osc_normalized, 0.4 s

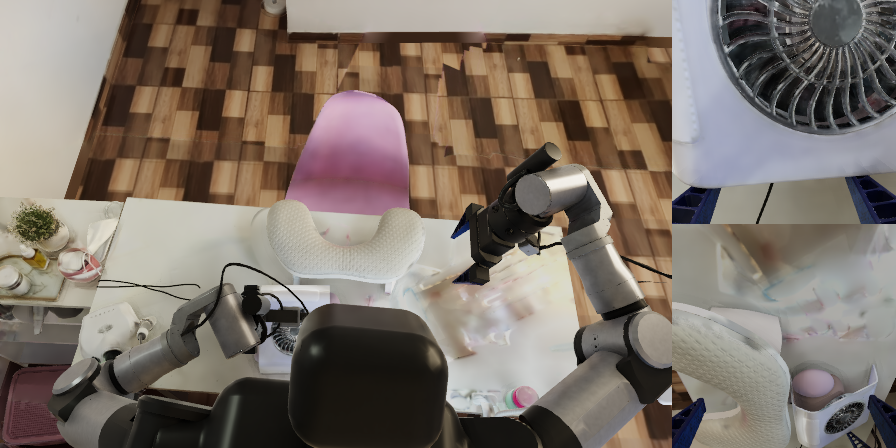R 420 -231 251, -2 29 -96, -100 1 3, 103. L 313 189 77, 32 -8 -95, -95 -7 -31, 79. Camera -45 9 1191, 49 2 -87, 7 -100 2

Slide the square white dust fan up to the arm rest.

[0.000, 0.000, 0.000, 0.000, 0.000, 0.000, -1.00, 0.044, -0.341, -0.001, 0.003, -0.001, -0.067, -0.55]
